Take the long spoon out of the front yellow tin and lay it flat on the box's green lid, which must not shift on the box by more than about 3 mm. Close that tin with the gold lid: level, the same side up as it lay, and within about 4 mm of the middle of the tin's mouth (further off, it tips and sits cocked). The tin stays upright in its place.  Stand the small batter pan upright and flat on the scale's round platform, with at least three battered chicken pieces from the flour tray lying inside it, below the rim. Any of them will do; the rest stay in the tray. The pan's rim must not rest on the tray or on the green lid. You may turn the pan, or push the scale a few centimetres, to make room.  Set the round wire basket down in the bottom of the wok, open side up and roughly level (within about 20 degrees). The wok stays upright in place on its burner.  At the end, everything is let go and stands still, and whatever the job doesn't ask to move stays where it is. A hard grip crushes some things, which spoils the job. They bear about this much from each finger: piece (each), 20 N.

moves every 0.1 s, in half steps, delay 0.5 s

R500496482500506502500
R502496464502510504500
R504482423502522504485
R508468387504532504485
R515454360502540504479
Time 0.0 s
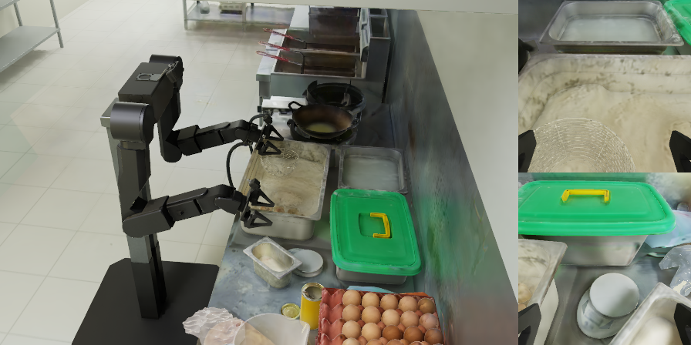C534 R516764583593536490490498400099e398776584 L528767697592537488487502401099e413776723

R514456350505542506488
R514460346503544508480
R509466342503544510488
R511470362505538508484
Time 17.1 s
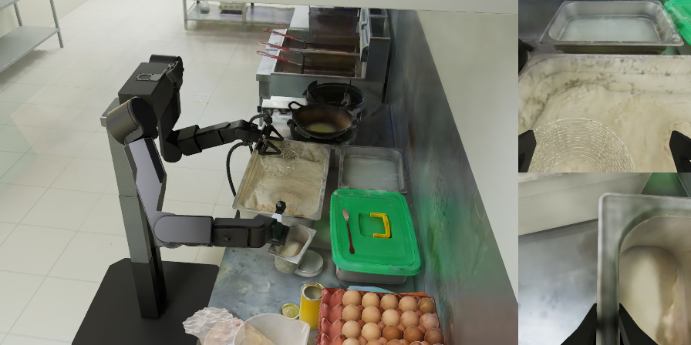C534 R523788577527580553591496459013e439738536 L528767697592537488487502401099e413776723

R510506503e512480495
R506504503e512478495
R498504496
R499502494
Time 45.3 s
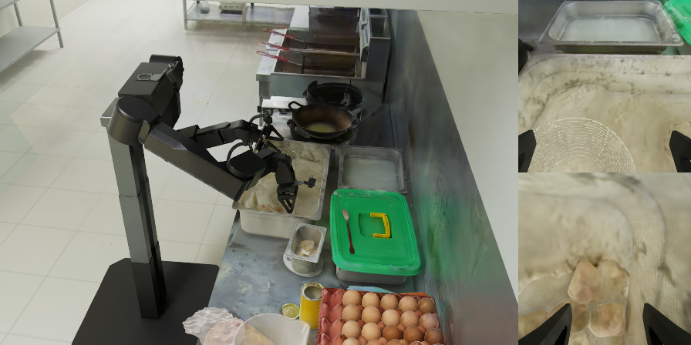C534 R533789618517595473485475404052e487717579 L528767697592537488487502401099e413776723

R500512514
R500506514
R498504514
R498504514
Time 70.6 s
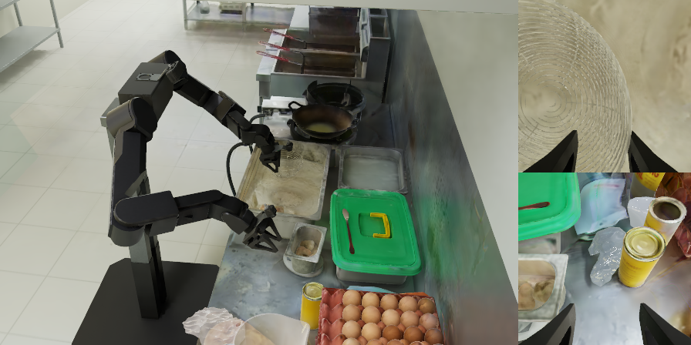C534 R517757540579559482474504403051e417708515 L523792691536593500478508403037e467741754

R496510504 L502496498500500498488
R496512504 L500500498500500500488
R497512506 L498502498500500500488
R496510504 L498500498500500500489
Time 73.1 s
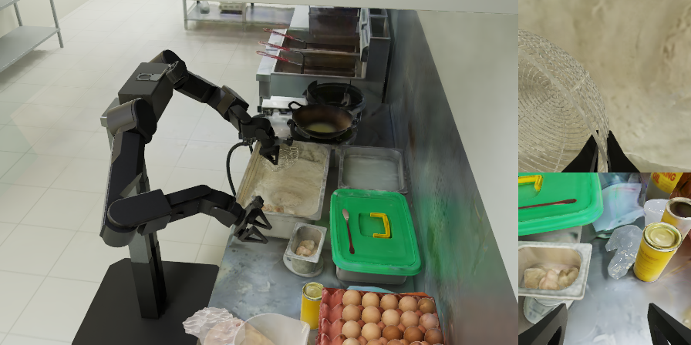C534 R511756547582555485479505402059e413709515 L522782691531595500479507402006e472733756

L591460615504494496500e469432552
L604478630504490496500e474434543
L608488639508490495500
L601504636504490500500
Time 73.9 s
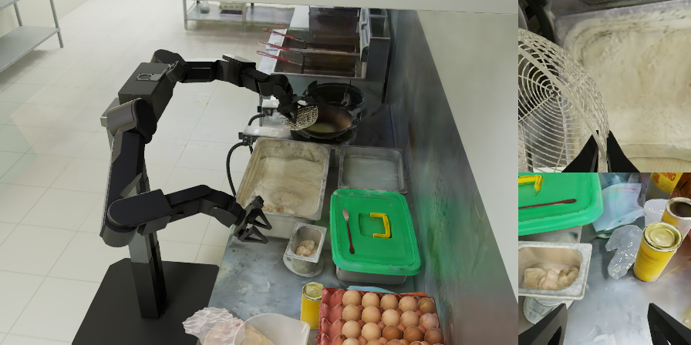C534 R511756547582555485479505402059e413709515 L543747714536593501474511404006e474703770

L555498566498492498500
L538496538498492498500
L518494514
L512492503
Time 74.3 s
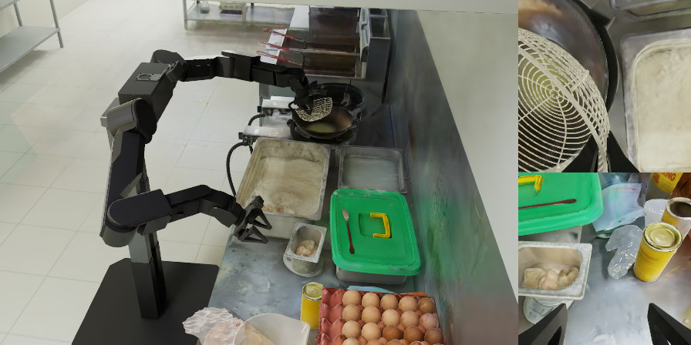C534 R511756547582555485479505402059e413709515 L561749738536593505474516405006e474699771

L508490497
L508490495
L508490495
L508492495
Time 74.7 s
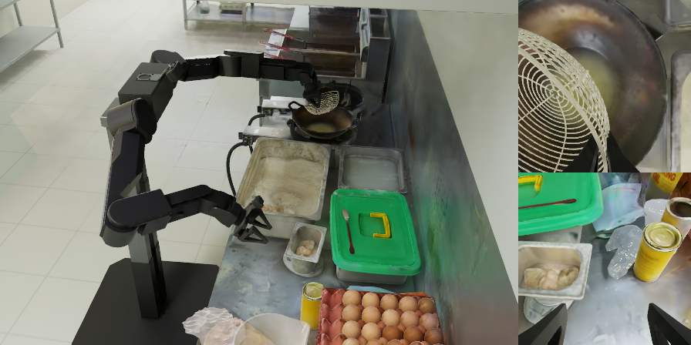C534 R511756547582555485479505402059e413709515 L569750751536593507478516404006e476697769

L508494495
L504496498
hold
hold
hold
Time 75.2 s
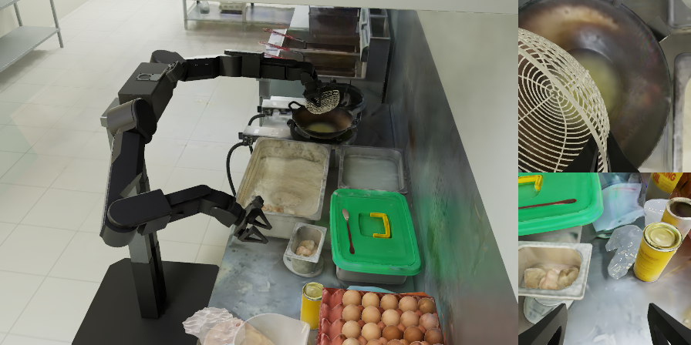C534 R511756547582555485479505402059e413709515 L570749751536593507479516404006e477697768

hold
L500520502505500508500
L500538504508500515500
L504576504517498528500
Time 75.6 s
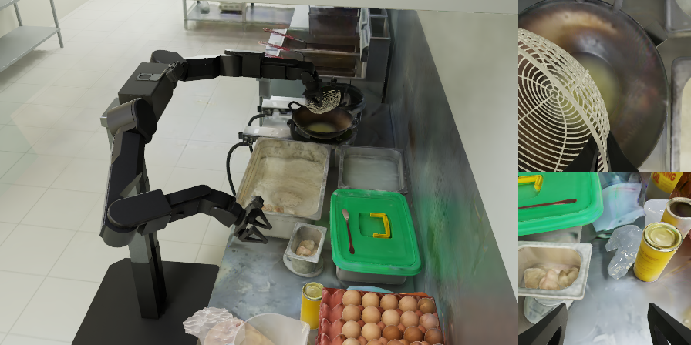C534 R511756547582555485479505402059e413709515 L571748751537593507479515403006e478697768

L505600506522498536500
L505592508519496528500
L501572514514494519500
L496556521507496509500
L493556527507494505500
L488554517505498506500
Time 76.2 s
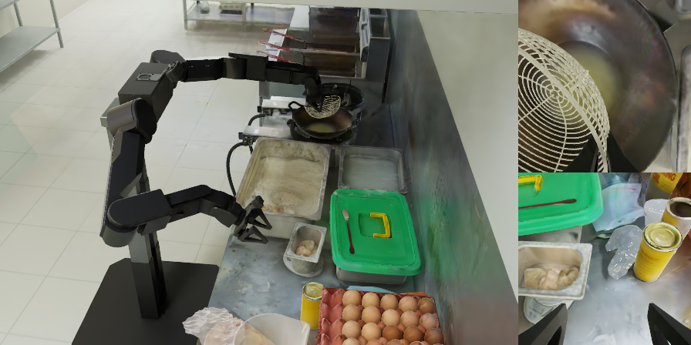C534 R511756547582555485479505402059e413709515 L571757750525596512475518405006e482698762

L489552509505500506500
L494534499504500504515
L492520501504500504515
L490516505502500504520
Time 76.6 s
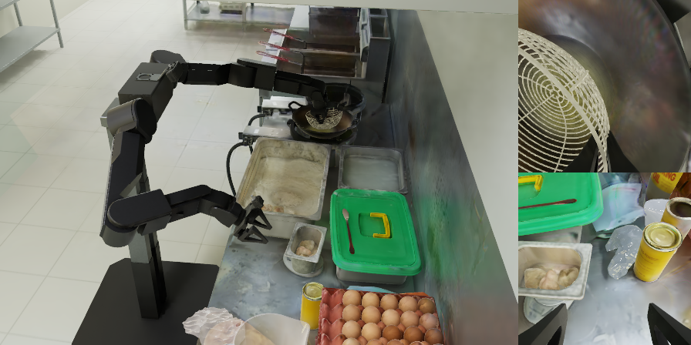C534 R511756547582555485479505402059e413709515 L573769749515597518475521406006e491701751

L491516507502500504511
L491516507504500504506
L490514503
L492512501
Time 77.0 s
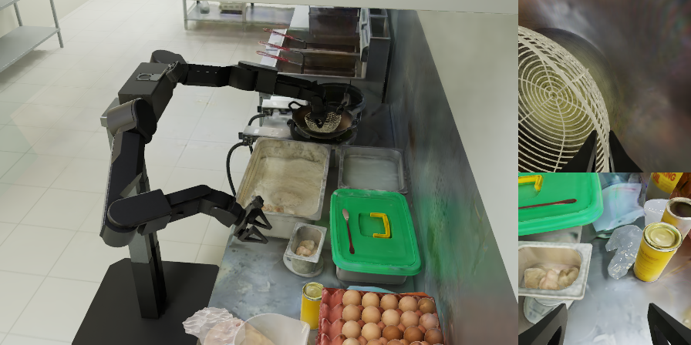C534 R511756547582555485479505402059e413709515 L573775751514597519475522406013e491703749

L498506498
hold
hold
hold
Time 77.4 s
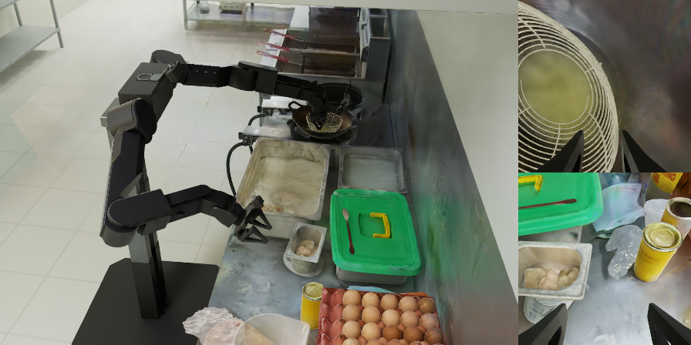C534 R511756547582555485479505402059e413709515 L572776752513597519476522406028e491703749

hold
hold
L498482496
L495464492
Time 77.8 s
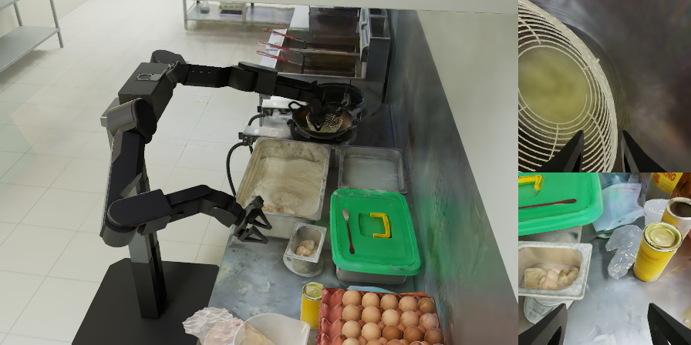C534 R511756547582555485479505402059e413709515 L571777752512597520475523406028e491704749

L496438484
L497416490
L481394494492494481508
L462384488485490469508
L437400495480490460516
L428428500479488452513
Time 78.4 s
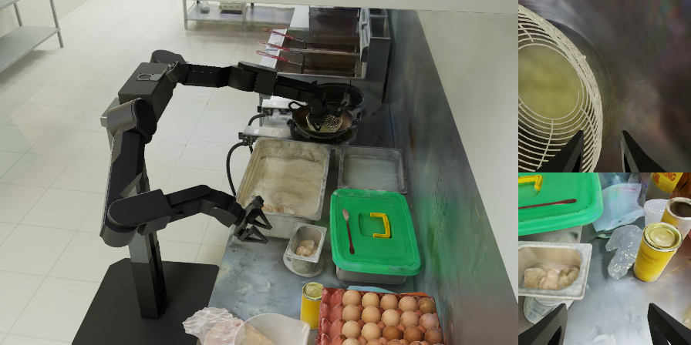C534 R511756547582555485479505402059e413709515 L570775749510597521474523406028e490703751

L439462491484496467511
L456474485490500483505e450488540
L488478483493500489500e483486514
L495484488498504496500
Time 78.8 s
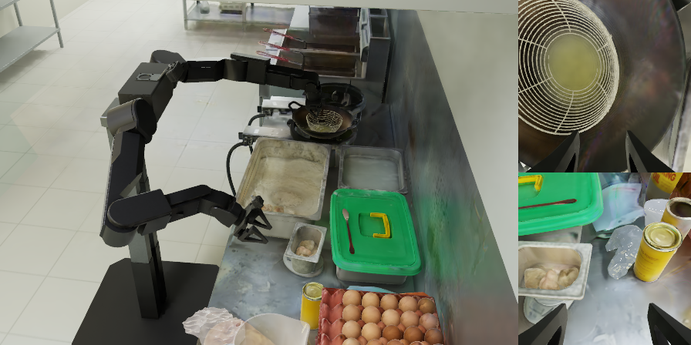C534 R511756547582555485479505402059e413709515 L566756750523596519486522404037e481699763

L496492502
L499492508
L499492508
L497492508
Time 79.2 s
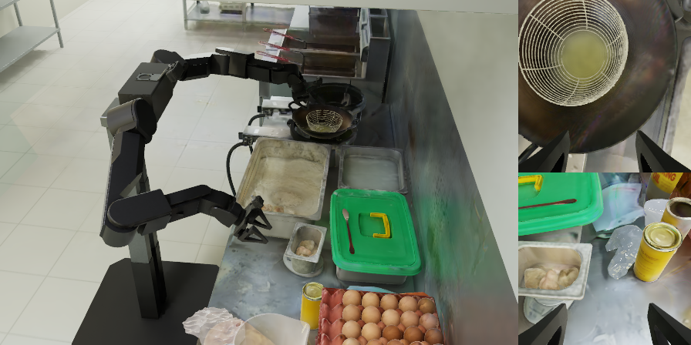C534 R511756547582555485479505402059e413709515 L556749751541590513497515401049e467698776

L499494508
hold
hold
hold
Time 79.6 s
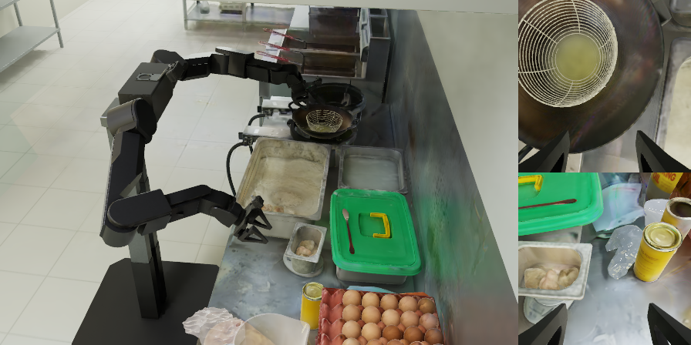C534 R511756547582555485479505402059e413709515 L556748749541590512495515401049e467698777

hold
hold
hold
hold
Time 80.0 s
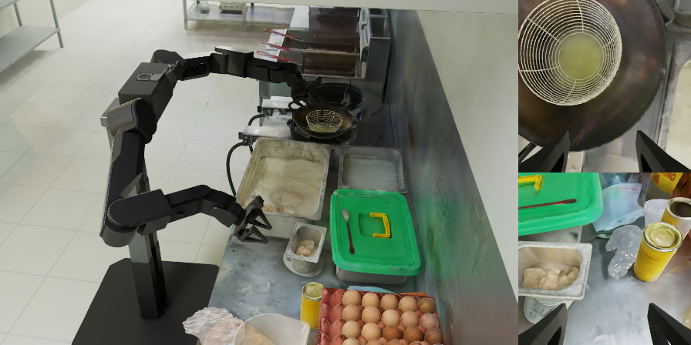C534 R511756547582555485479505402059e413709515 L556748750541590512496515401049e466697777

hold
hold
hold
hold
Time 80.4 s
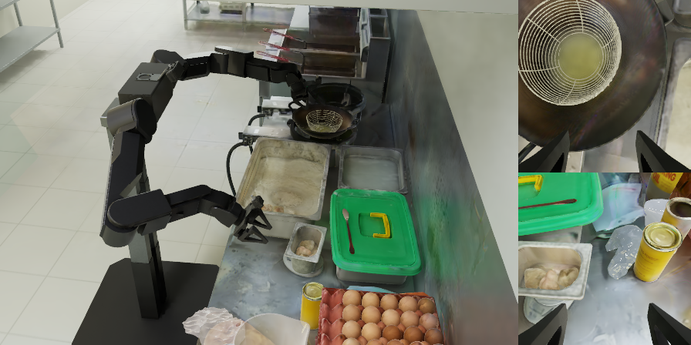C534 R511756547582555485479505402059e413709515 L556748750541590512496515401049e466697777

hold
hold
hold
hold
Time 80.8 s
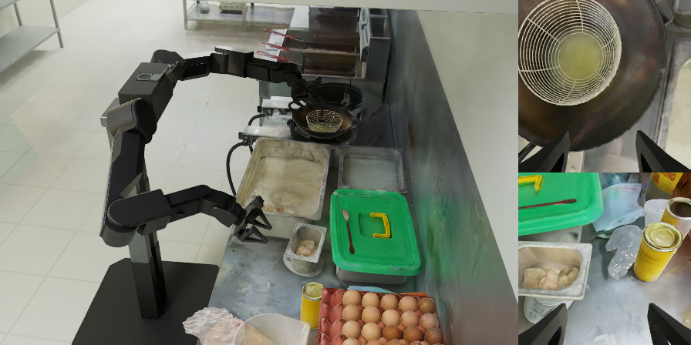C534 R511756547582555485479505402059e413709515 L556748750541590512496515401049e466697777

done
